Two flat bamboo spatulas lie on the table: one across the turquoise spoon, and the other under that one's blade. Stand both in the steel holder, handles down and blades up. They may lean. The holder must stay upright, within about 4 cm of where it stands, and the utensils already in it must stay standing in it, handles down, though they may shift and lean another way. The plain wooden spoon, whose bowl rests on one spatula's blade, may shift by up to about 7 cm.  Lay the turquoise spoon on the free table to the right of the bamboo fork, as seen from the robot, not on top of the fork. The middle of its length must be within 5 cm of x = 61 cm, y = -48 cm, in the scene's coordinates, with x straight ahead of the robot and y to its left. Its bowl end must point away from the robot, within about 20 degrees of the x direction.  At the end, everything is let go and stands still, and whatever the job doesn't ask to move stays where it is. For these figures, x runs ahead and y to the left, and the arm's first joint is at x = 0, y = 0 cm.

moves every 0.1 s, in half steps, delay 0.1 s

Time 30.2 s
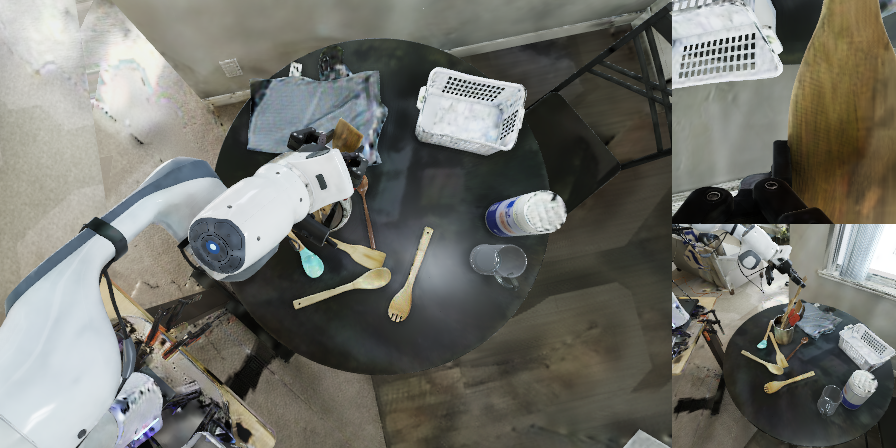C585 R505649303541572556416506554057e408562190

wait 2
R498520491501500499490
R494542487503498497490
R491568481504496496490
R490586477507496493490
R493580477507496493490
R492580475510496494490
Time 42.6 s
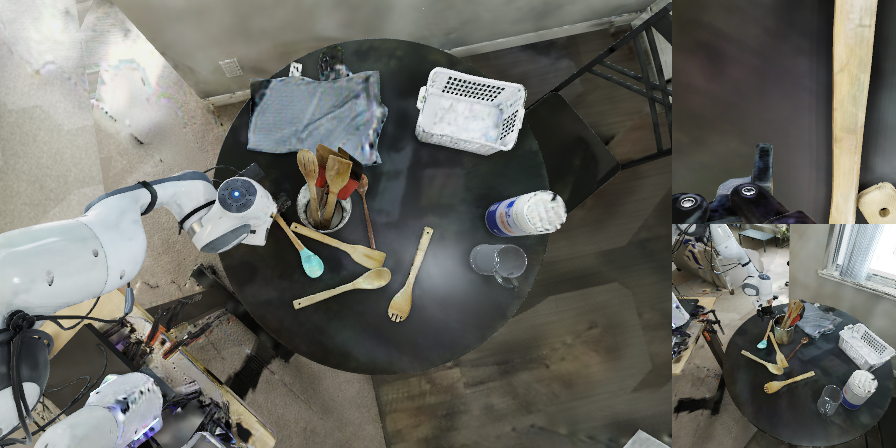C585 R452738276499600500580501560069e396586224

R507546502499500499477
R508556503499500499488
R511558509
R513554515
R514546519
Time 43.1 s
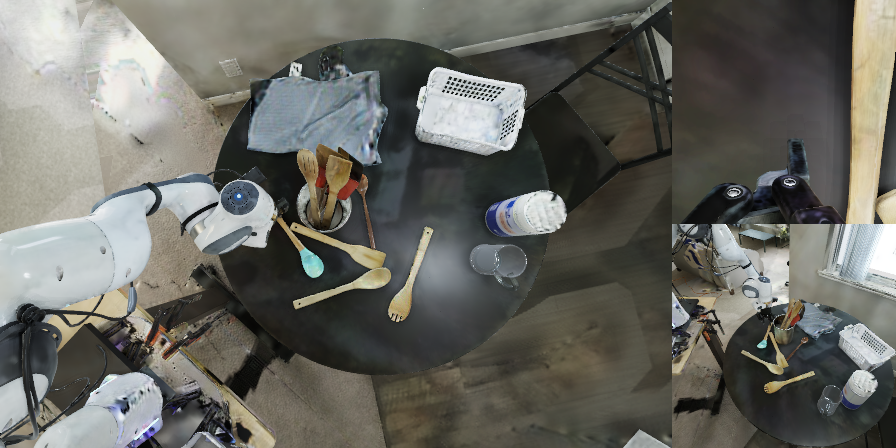C585 R451742274498600498580503560044e396589225

R516542521
R516540521
R516542521
R516544518
R516540518
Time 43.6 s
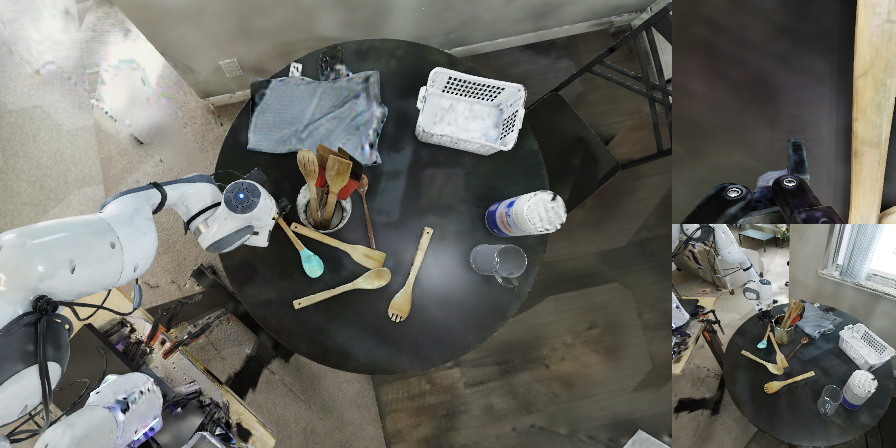C585 R452746274499600497580503560044e397592227

R515534516
R513528518
R512524519
R512522519
R510522518
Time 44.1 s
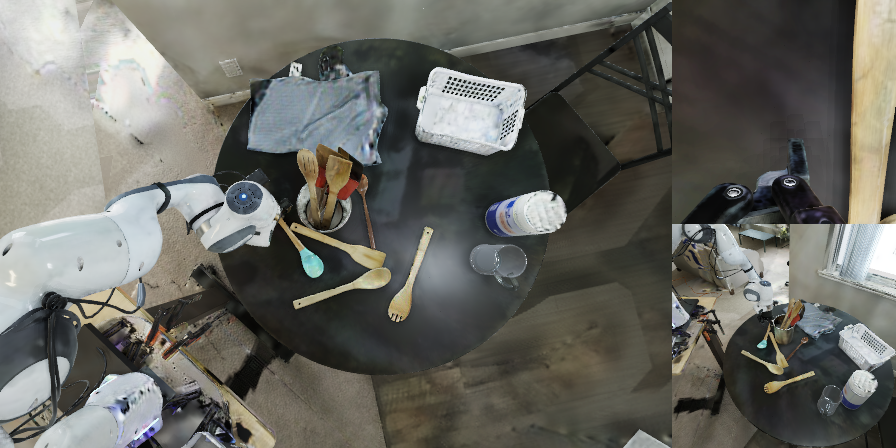C585 R452748275499600498580502560044e398594227

R509520513
R508516509
R504510504
R503502503
hold
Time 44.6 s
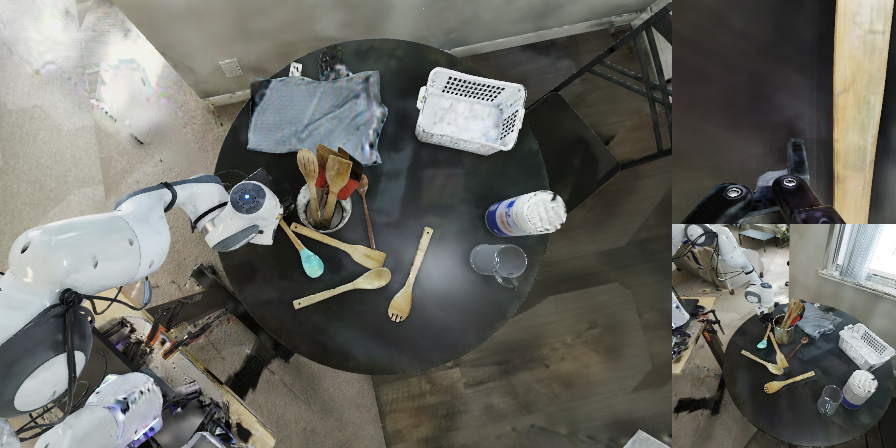C585 R454751276499600499580501559044e399596228

R497494500
R497494497
R497496497
R497496497
R497496497
R497496497
R497496497
R497496497
R497496497
R497496497
R497496497
R497496497
R496496496
R497496497
R497498497
hold
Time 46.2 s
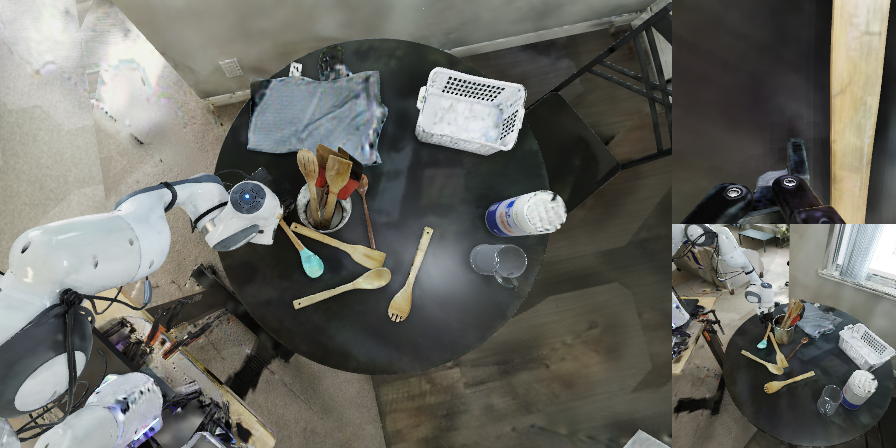C585 R454750277500600499580501560045e399596228

hold
hold
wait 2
R499500501500500500460
R500500500500500500460
R500500500500500500460
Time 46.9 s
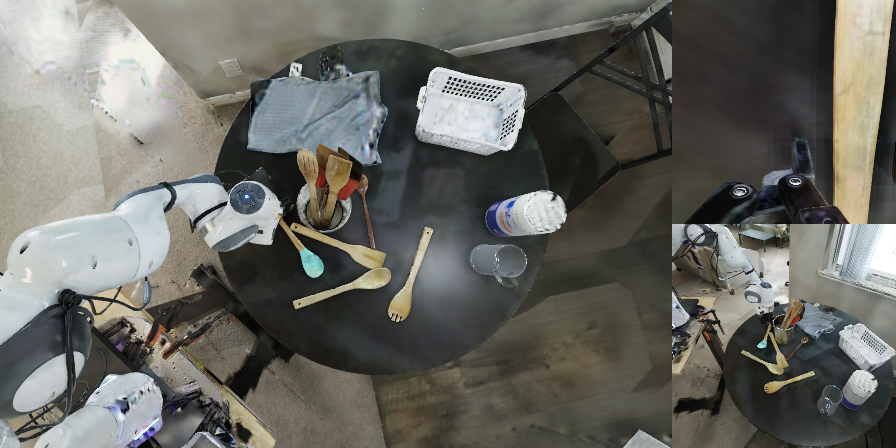C585 R453750276499600499580501560036e399596228

R500500500500500500469
R500500500500500500479
R500500500500500500481
R500500500500500500481
R500500500500500500481
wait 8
R493472495500494500490
R485446489500488500490
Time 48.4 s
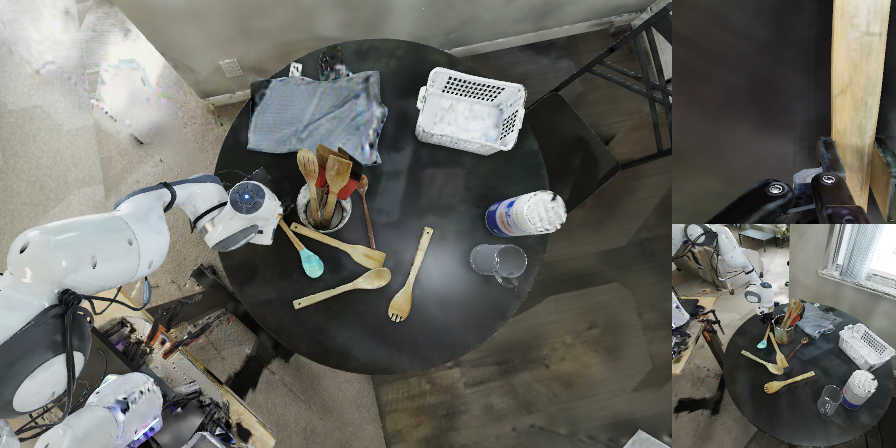C585 R453750276499600499580501560018e399595227

R480404475500476500490
R477370462500468500490
R498376440499460499490
R516394424497458500490
R526424421496462501490
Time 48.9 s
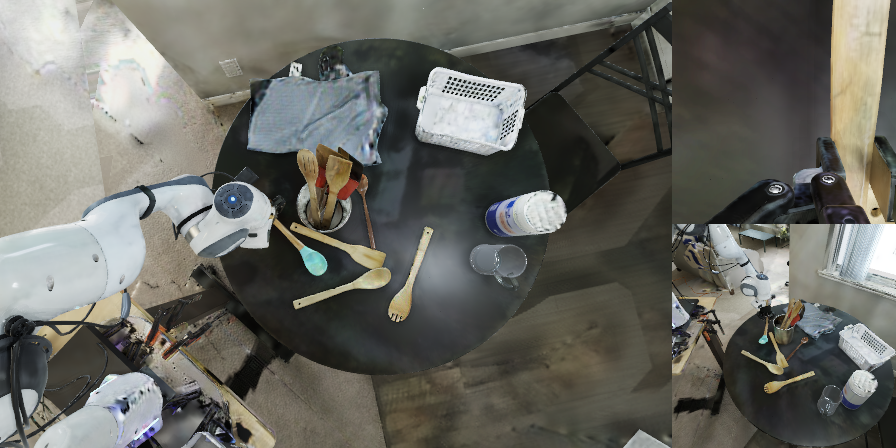C585 R452735274500600501569499572018e397584222

R543456416497464503490
R556476418497464503490
R567486419497462503490
R572492425499462501490
R572492431500462500490
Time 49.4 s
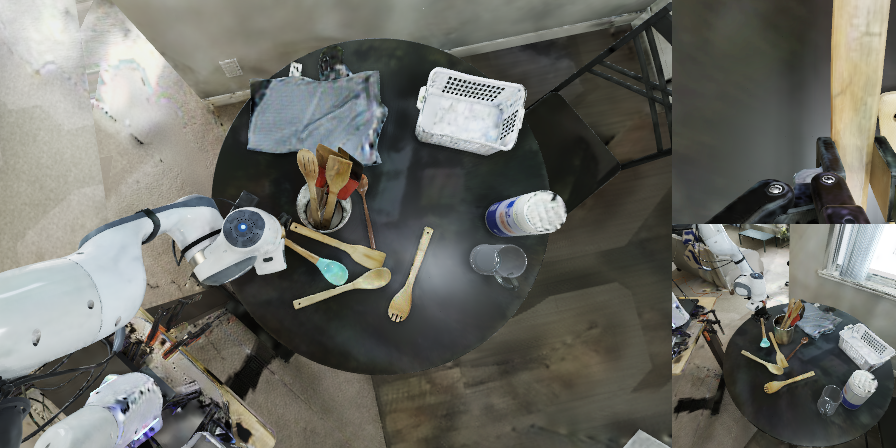C585 R460728259500600500551500586018e400575213

R572492433500462500490
R552492456501470499490
R555492457501470499490
R558492454501468499490
R568492445501466499490
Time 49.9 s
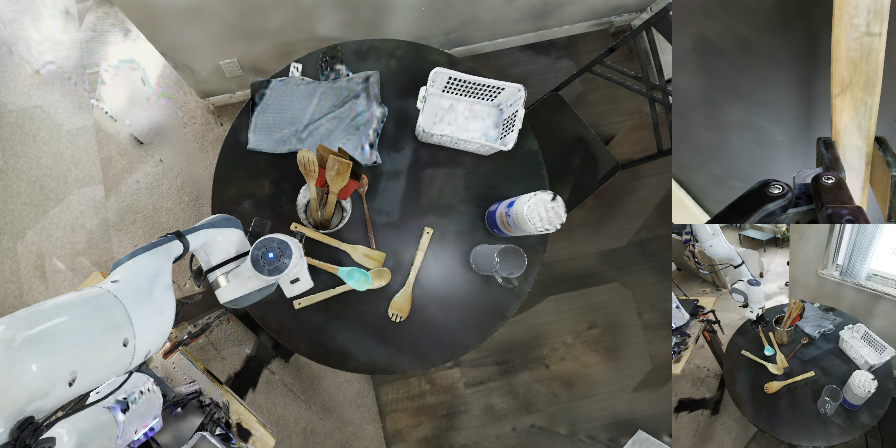C585 R471728247499600499533501594018e408575208

R558494457500474497490
R562494453500472497490
R565494453500470497490
R574494448501466499490
R563494463503474497490
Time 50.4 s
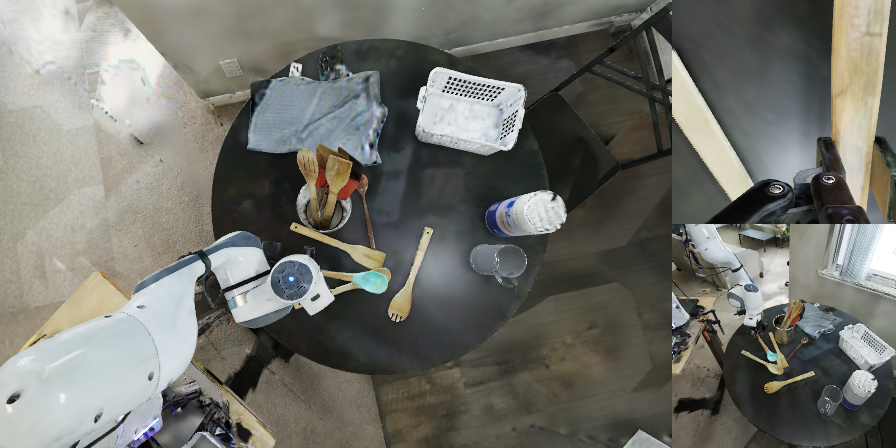C585 R480727236498600499515501599018e414574203

R569496457503472497490
R572496455500470497490
R580498448500464497490
R566498460500474497490
R569502457500472500490
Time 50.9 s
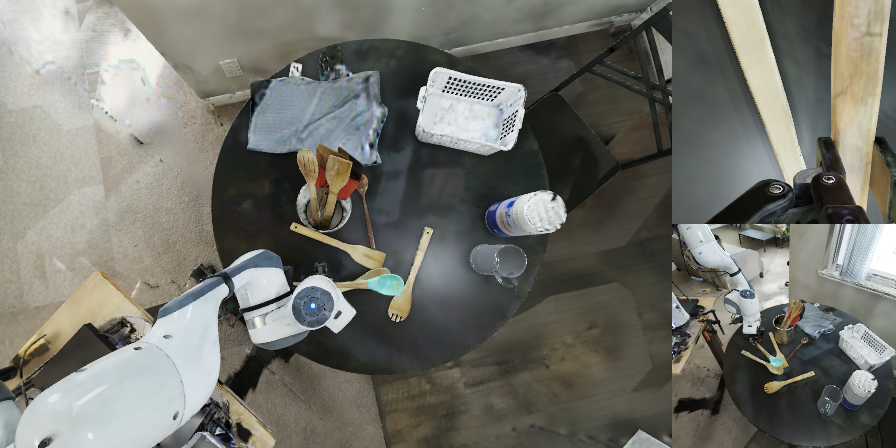C585 R490726226499600500497500600018e419574197

R572504452500470500490
R580506445500466500490
R568510456499474501490
R571512453499474501490
R574512451499470501490
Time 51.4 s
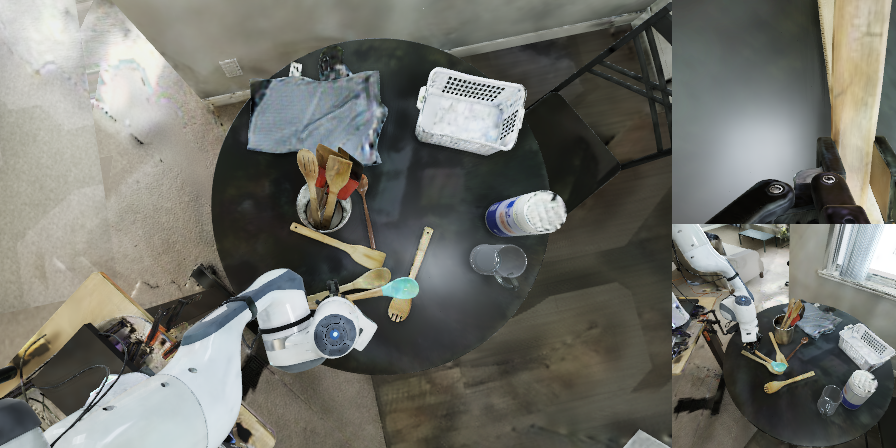C585 R500725216500600500480500598018e424575190

R581512444497466500490
R568512456497474500490
R572514452499472501490
R575514449499470501490
R584514441499466501490
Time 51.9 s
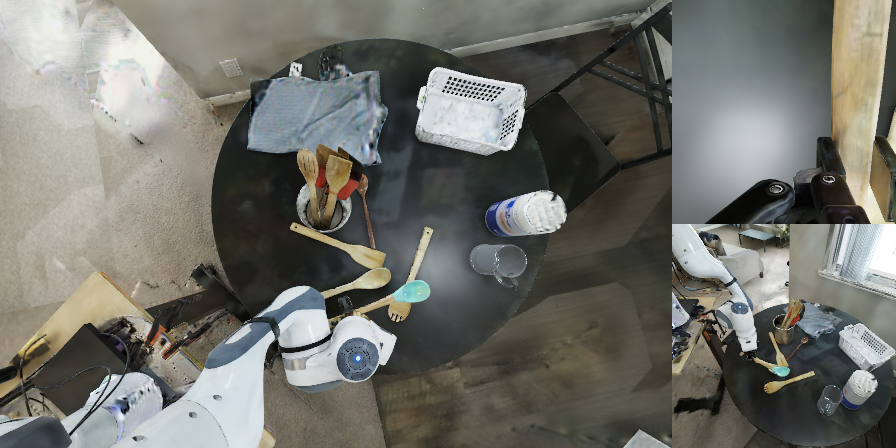C585 R509724207500600500463500593018e429577185

R571514453499474501490
R575518452499474501490
R581522452499472501490
R590526447499468501490
R579524457499476501490
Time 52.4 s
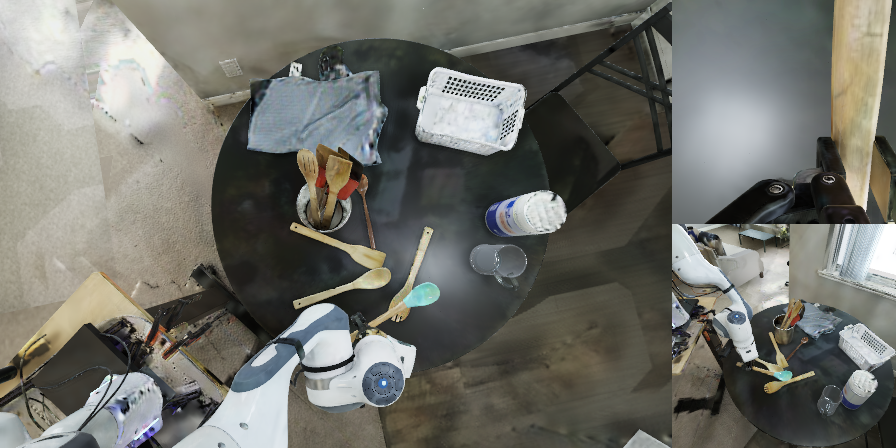C585 R520724197500600500447500585018e434580179

R585532457497478500490
R590538460497478500490
R597544459497476500490
R583542467499482501490
R588550467499484501490
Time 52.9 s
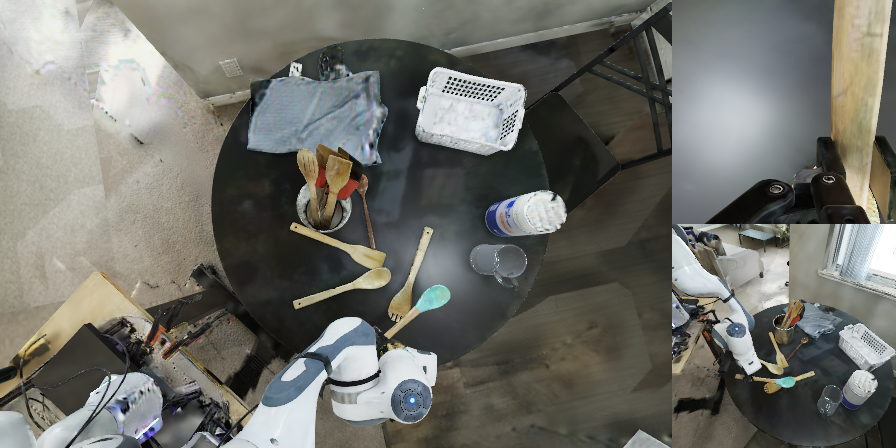C585 R532727190500600500435500576018e440588175

R593556469499484501490
R602560468499482501490
R587554474497486500490
R578562473499488499490
R566564478497492500490
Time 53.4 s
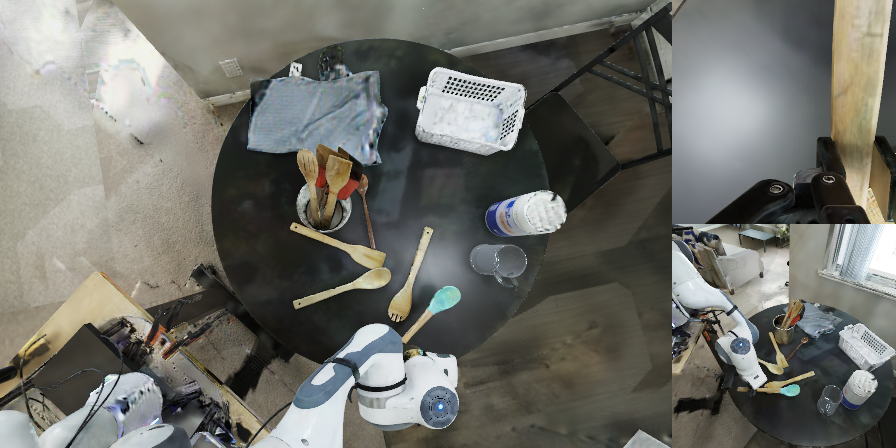C585 R544733185500600500428500570018e447600172

R559564479499492501490
R555560481497494500490
R546550483
R535546485
R526542487
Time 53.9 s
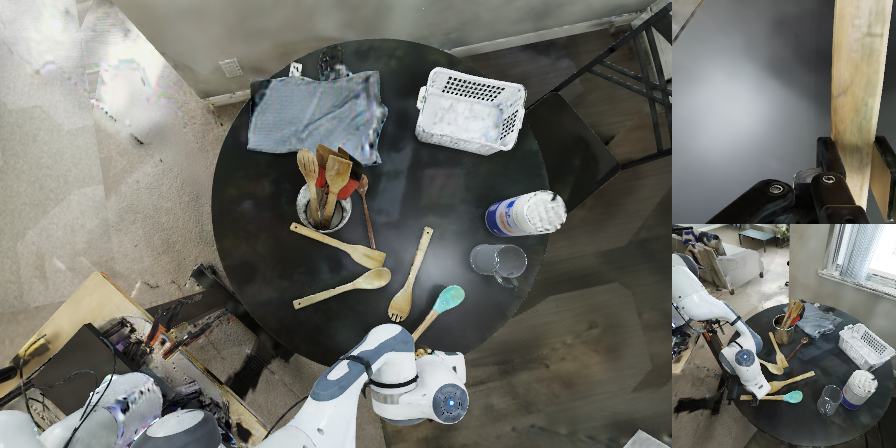C585 R551741183500600500426500567018e450611170

R519538488
R516538488
R513536488
R513536488
R512534487
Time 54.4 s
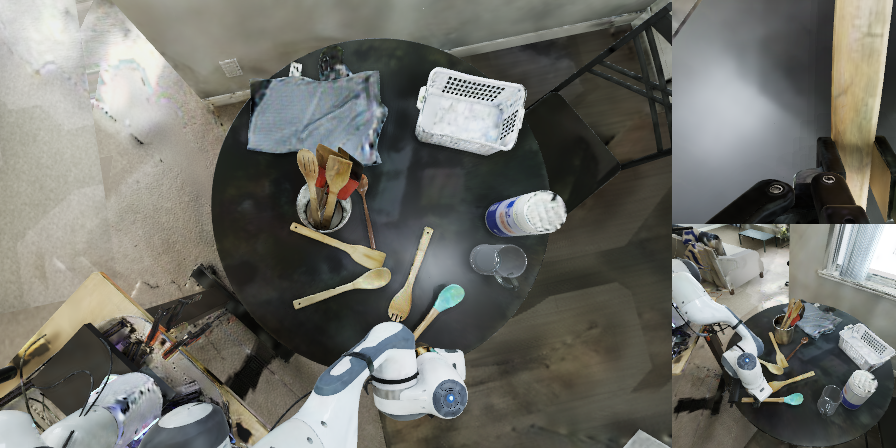C585 R552745183500600500425500567018e451616170

R512528487
R512524487
R512518487
R512516487
R511516488
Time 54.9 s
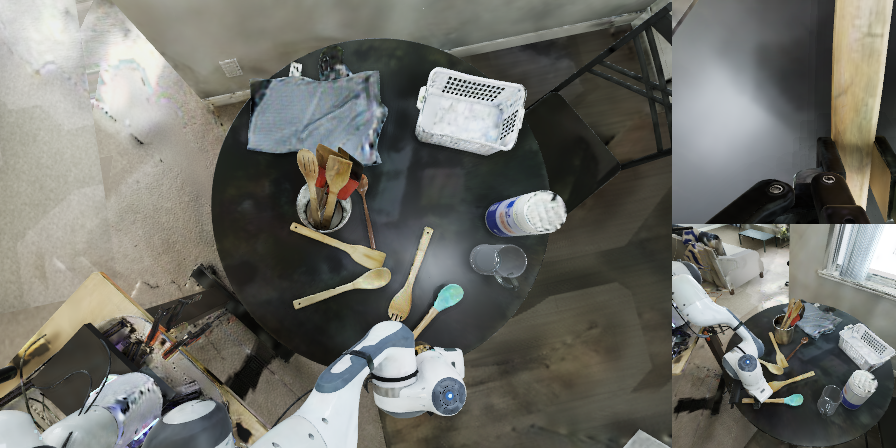C585 R552747184500600500425500567018e451618170

R509516486
R508516488
R506512492
R506506498
hold
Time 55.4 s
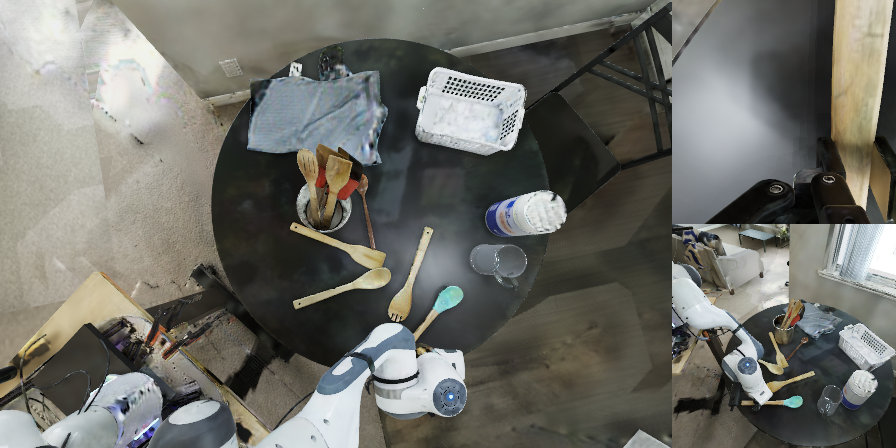C585 R553749181500600499425500566018e452621169

R501498504
R498496504
R497498503
R497498500
R496498498
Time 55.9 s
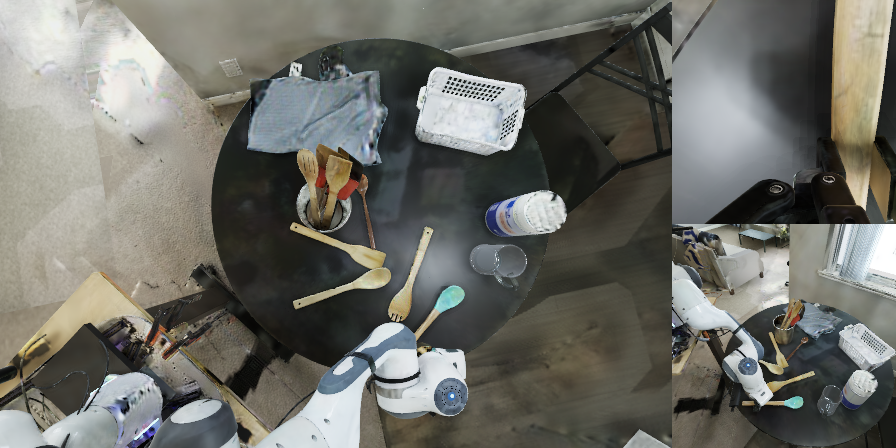C585 R554749182500600500425500566018e452622169

R496498498
R496498498
R497498500
R496498498
R496498498
R496498498
R496498498
R496498498
R497498497
R499496499
R499496499
R499496499
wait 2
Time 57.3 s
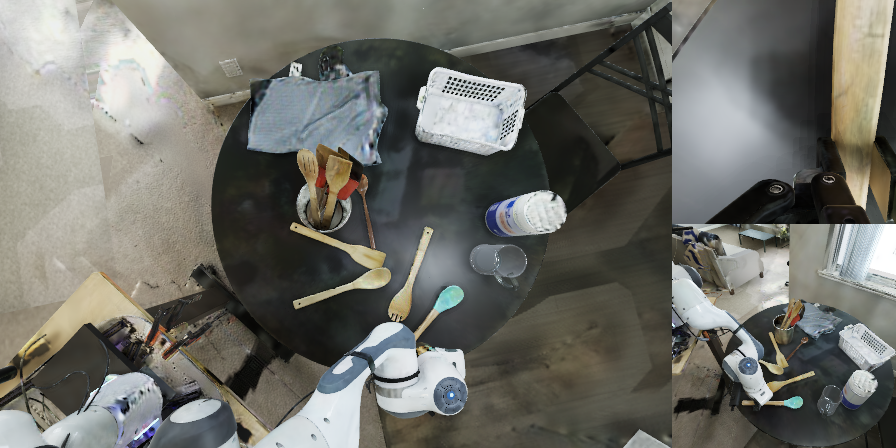C585 R553749182500600499425500566018e452621169

hold
hold
R501502501501498499540
R503502500501498499540
R503500500501498499540
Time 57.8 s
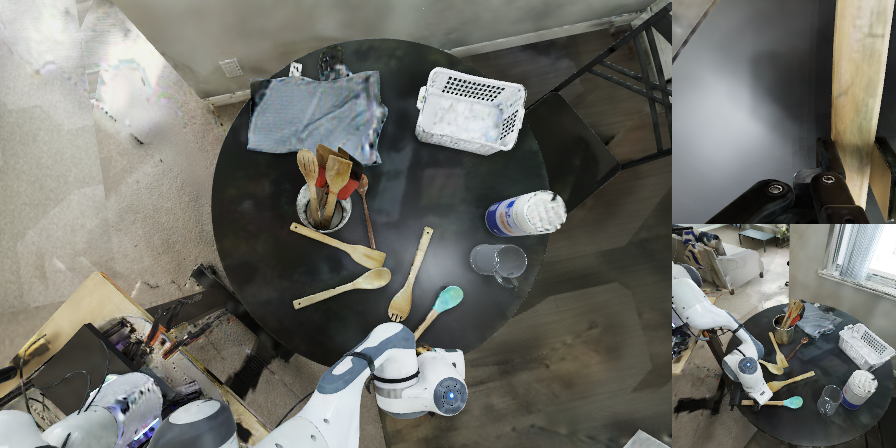C585 R553749182499600499425500566023e452621169

R503500500501498499540
R503502500501498499531
R503502500501498499522
R503502500501498499512
hold
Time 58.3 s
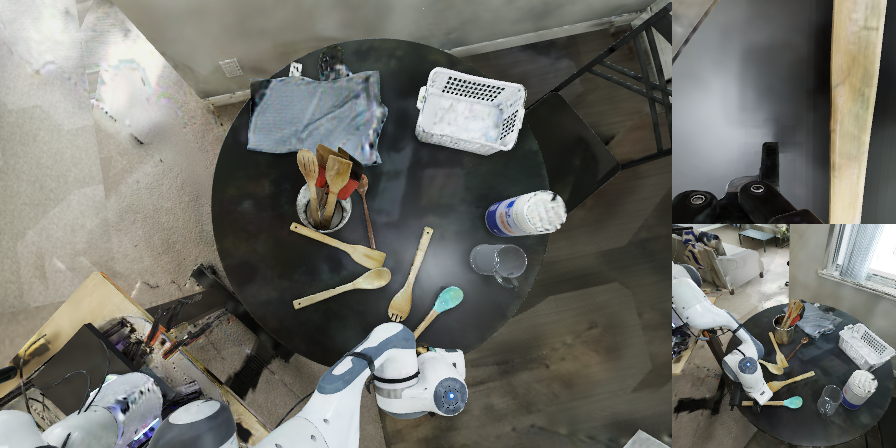C585 R553748182500600499425501566067e452621169

hold
hold
hold
hold
hold
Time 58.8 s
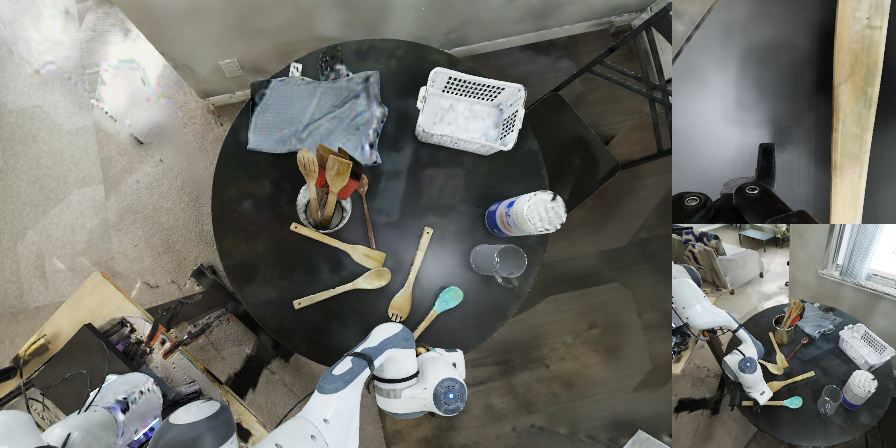C585 R553748182500600499425501566069e452620169

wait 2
R500474503
R500446506
R491416516503490503500
R480396529502478506500
R462410542505466509500
R447432549506456513500
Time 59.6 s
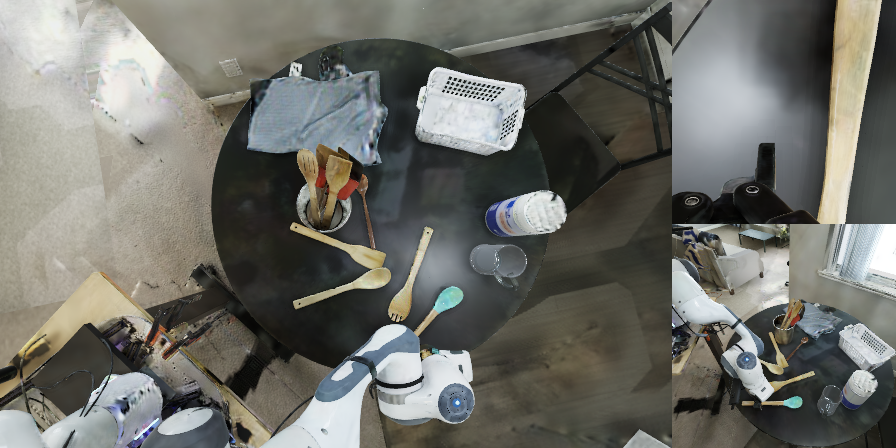C585 R555739184502600501421501561069e451614169

R439458552505450514500
R439478552505448514500
R442488549506448513500
R446492548508448512500
R448492546508448512500
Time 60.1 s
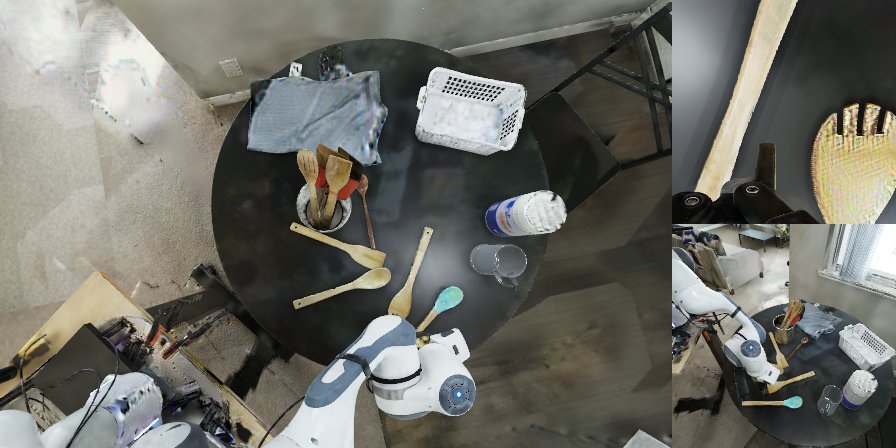C585 R547733196496600506406495533069e449606169

R449492545509448510500
R452492545509448510500
R452492545509448508500
R453492544509448508500
R453494544509448508500
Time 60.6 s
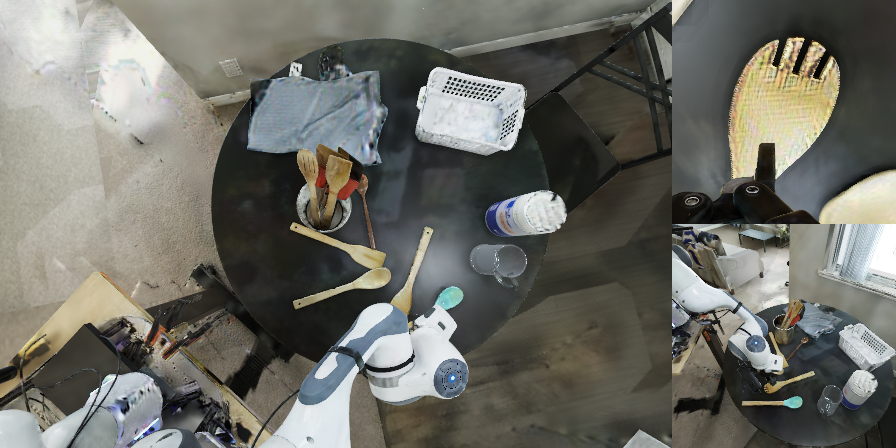C585 R540733208491599511400490500069e449605169

R453494544509448508500
R455494543511448506500
R456496544512448505500
R458498543512450505500
R459500542512450505500
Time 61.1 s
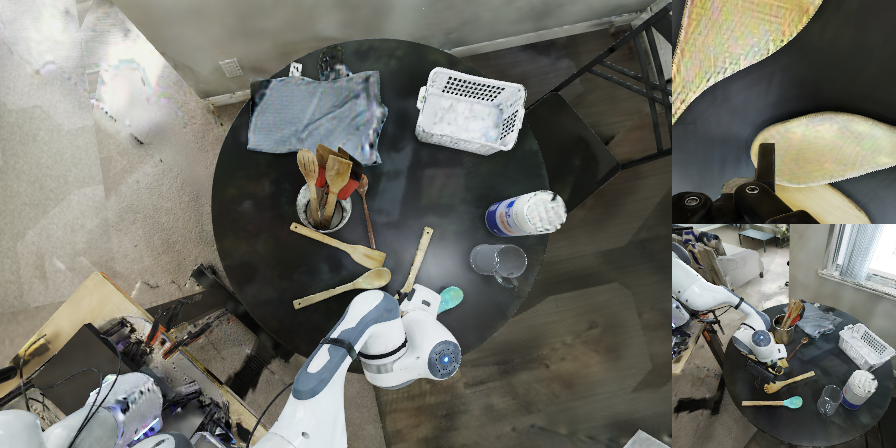C585 R532732220485598516406491466069e449604169

R461504543512450505500
R462506544512450505500
R463512546514450504500
R466516546514450504500
R466520546514448504500
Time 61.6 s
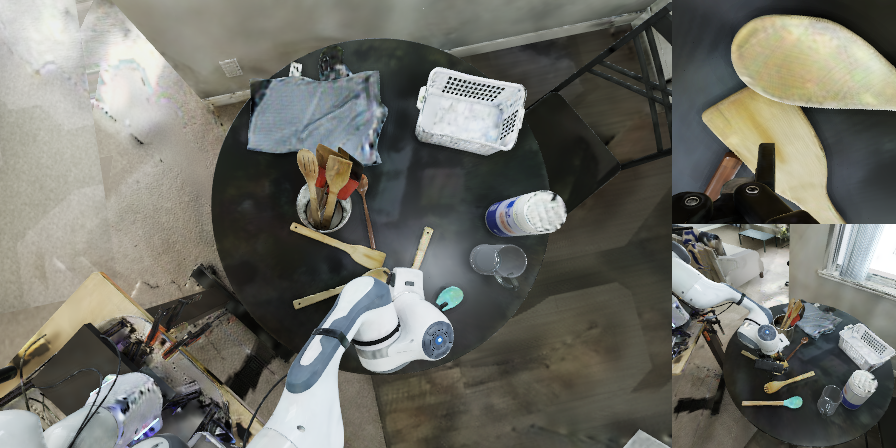C585 R525731231479596519423496437069e449605169

R470524545511450503500
R476526543510454505500
R488526532504464504500
R496528525501472504500
R502528520498476504500
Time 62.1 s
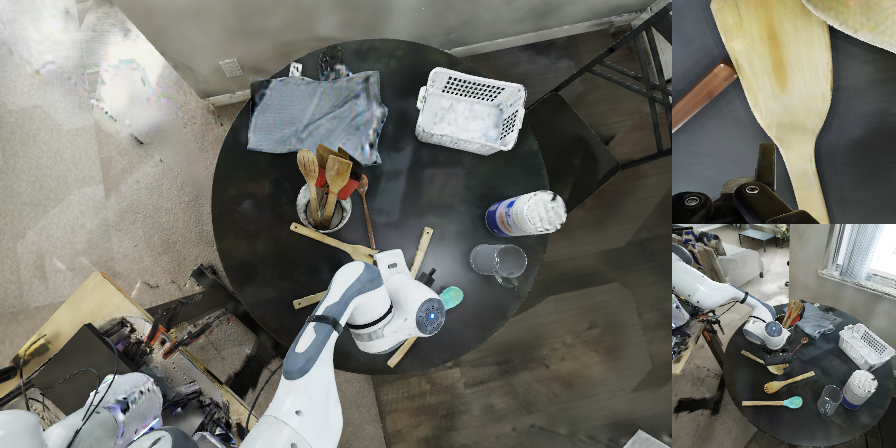C585 R517733240473594519445502416069e449608171

R503528519498480504500
R505526514497482503500
R507524507497488503500
R505522506496490504500
R505520506496490504500
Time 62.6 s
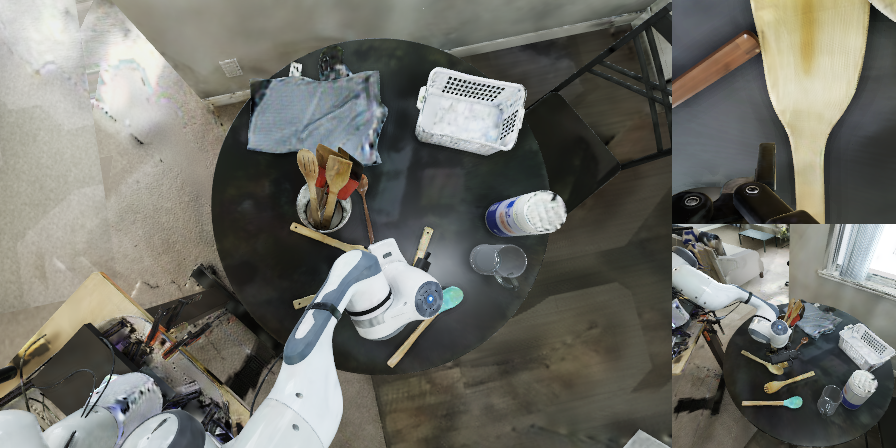C585 R516735245471594517456503410069e450612174

R505520506496488504500
R505522506496490504500
R507520502496494504500
R509518498496496504500
R509516492496498504500
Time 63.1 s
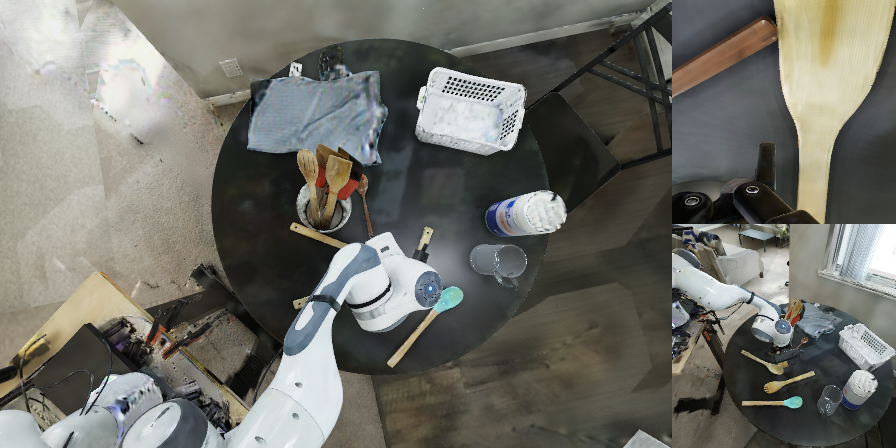C585 R515737247470594515462502407069e450615176

R509514489
R508512491496500504500
R508512491496502504500
R510512494
R513506497
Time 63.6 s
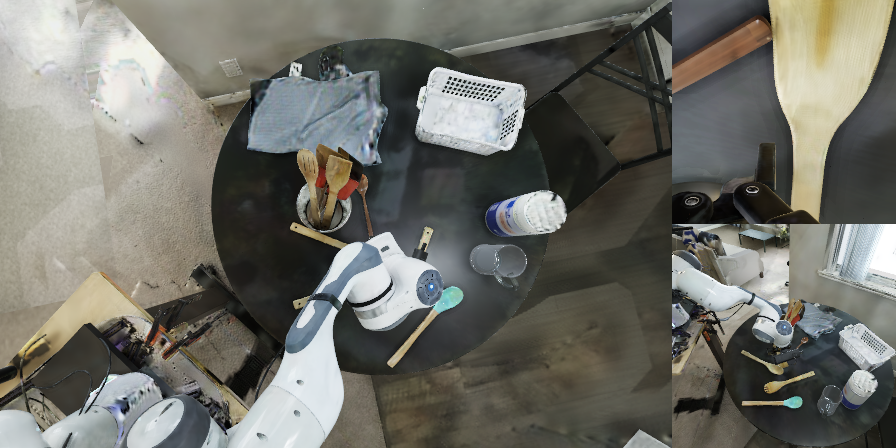C585 R514738246468594513463501407069e450617177

R513502497
R510498499
R506496498
R501496499
hold
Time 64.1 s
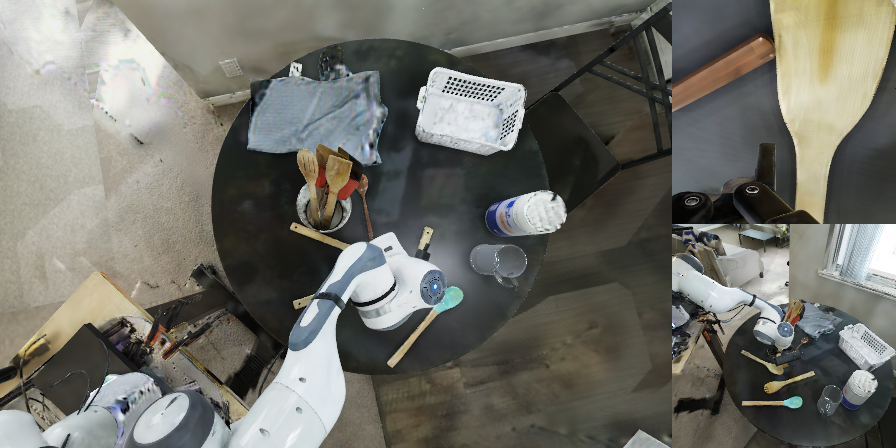C585 R516739246468594513463501407069e450619178

R497498497
R497498497
R497498497
R497498497
R496498498
R497496500
R497496500
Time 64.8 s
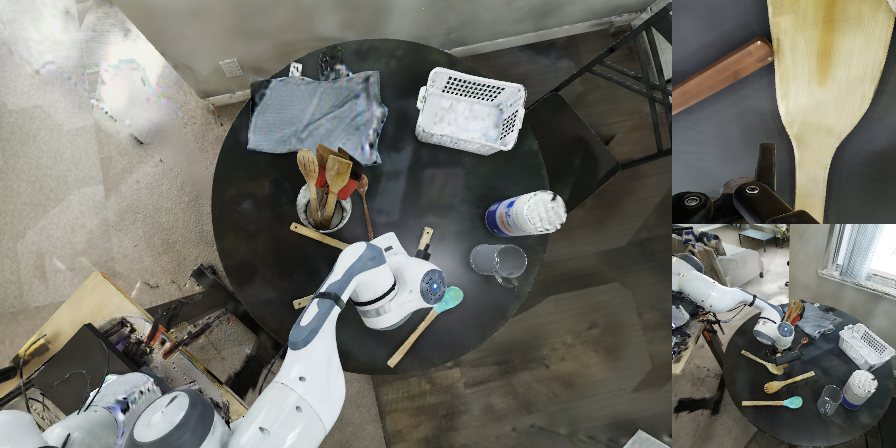C585 R516739246469594513462500407069e450619178

R497496500
R497496500
R497496500
R497498500
R497498500
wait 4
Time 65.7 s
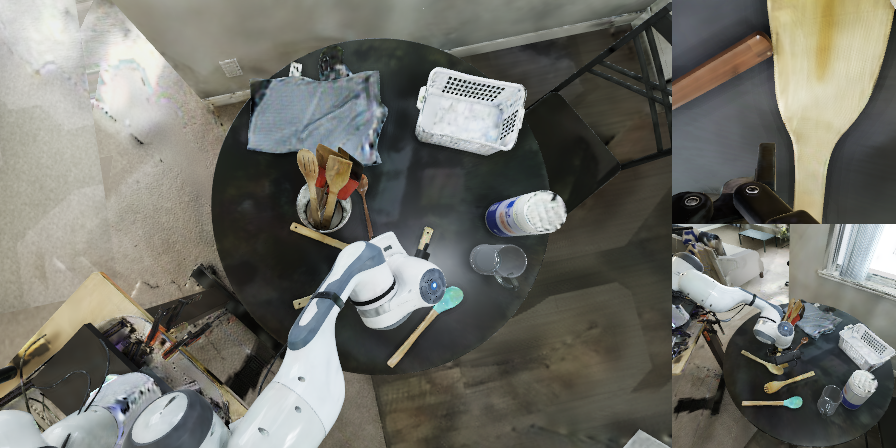C585 R516738246468594513462500407069e450619178

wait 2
R498516504
R497534508
R495546510
R498552515
R500554518
R504550520
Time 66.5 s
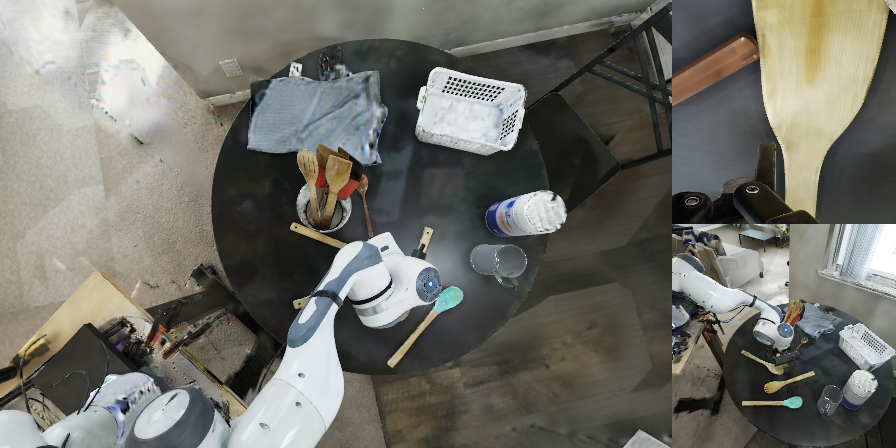C585 R514742246467594511463498407069e450620178

R509540519
R514536519
R516534518
R516534518
R514538519
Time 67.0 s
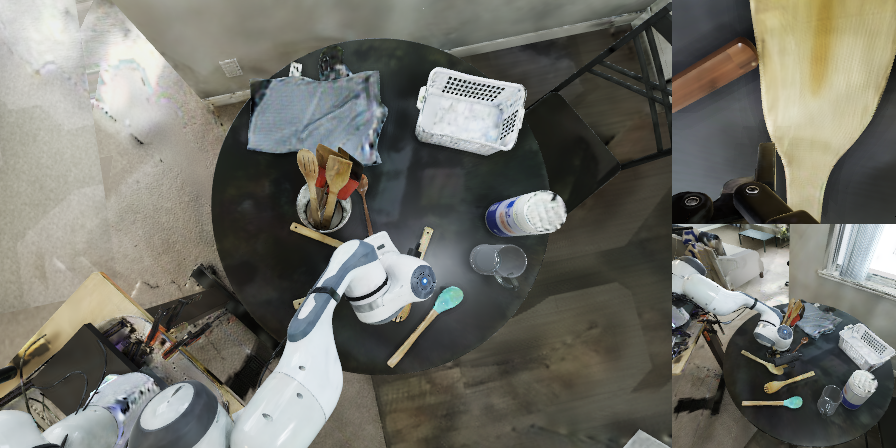C585 R512746246467594511463498407069e450622179

R514534519
R515530516
R516524515
R518520514
R518520514
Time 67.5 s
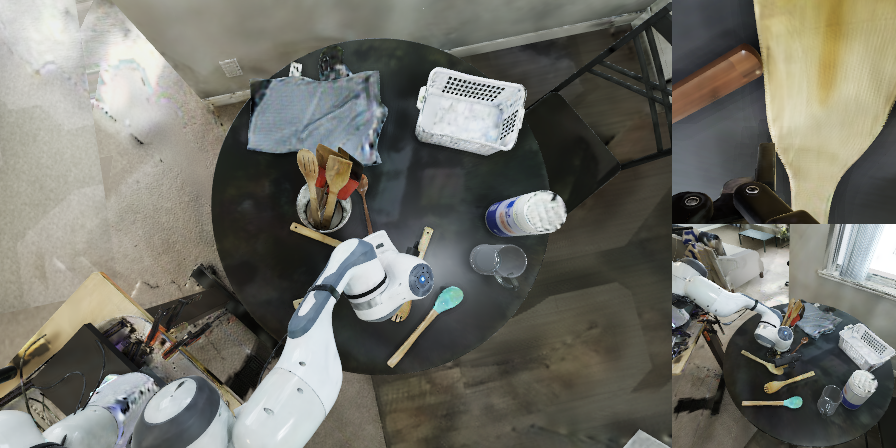C585 R512749247467594511463498407069e450625180

R516520512
R513518512
R512514508
R510506505
R507498502
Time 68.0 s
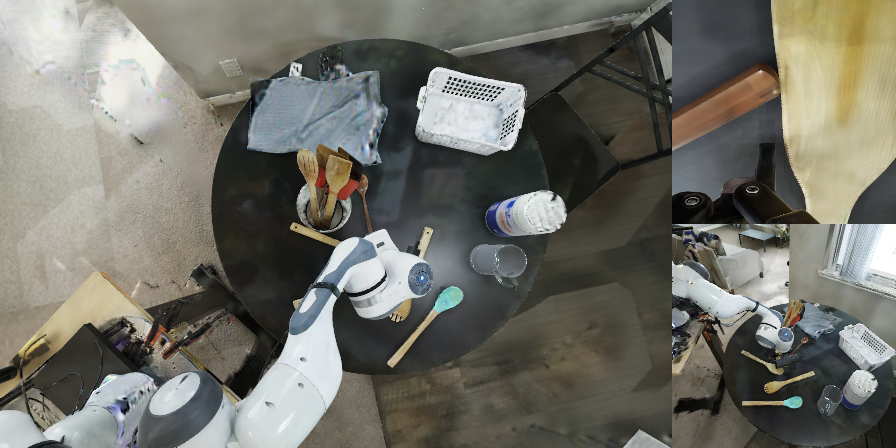C585 R513751249468594513462499408069e450628181

R504496499
R501494499
R497496497
R496496498
R495498497
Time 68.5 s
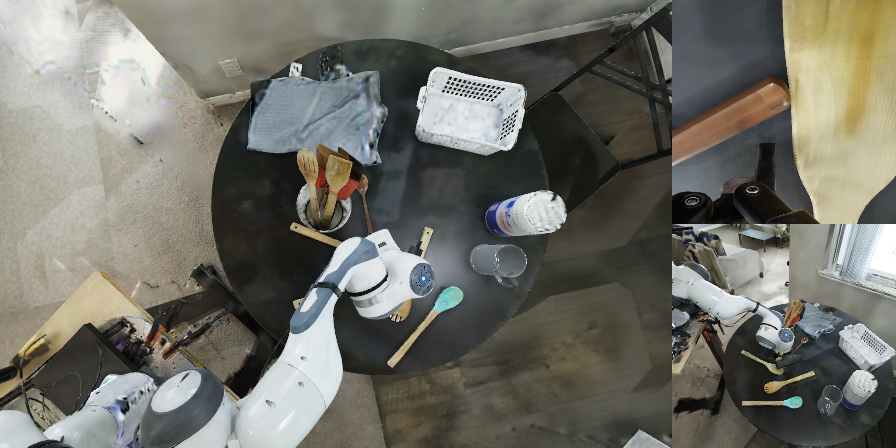C585 R515751249469594513462500408069e450629181

R493498498
R493498498
R493498498
R493498498
R494496500
R496496498
R497496497
R497496497
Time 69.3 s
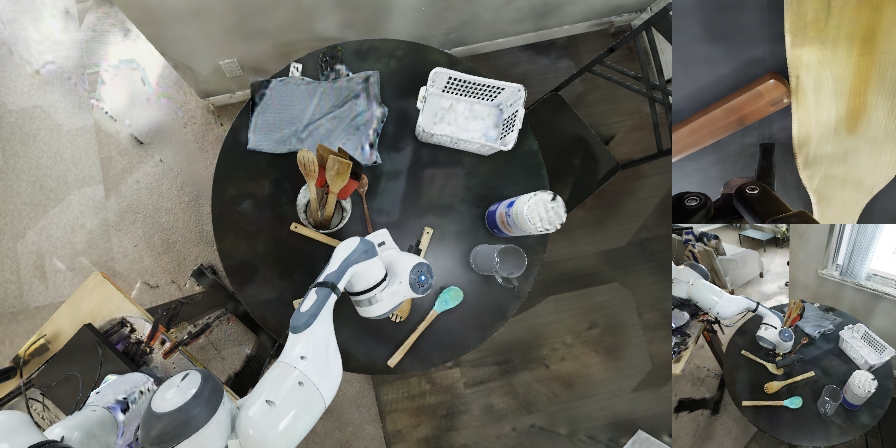C585 R514752249469594513462500407069e450629181

R497496497
R499496496
R499496496
R500496497500500500460
R499496499500500500460
R499496499500500500460
R500498500500500500460
R500500500500500500460
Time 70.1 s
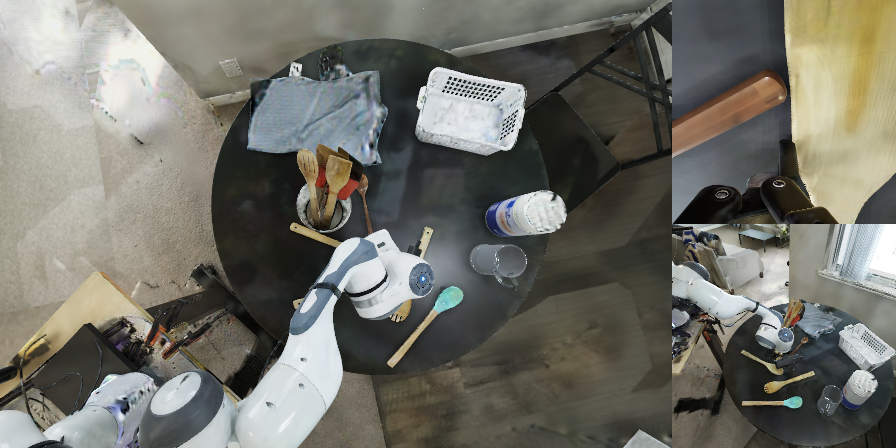C585 R514751249469594513462500407052e450628181

R500500500500500500460
R500500500500500500460
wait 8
R484484500501498501490
R467470502500496503490
R472432493499496499490
